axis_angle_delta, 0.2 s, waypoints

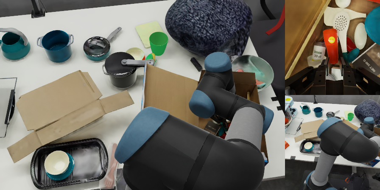R 499 -305 47, -22 -29 -93, -11 96 -27, 22. Camera 3 67 1052, 54 -7 -84, -12 -99 0

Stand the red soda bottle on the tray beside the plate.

position: -0.5 0.4 -0.5; rotation: 0.59 0.81 0.03 0.3
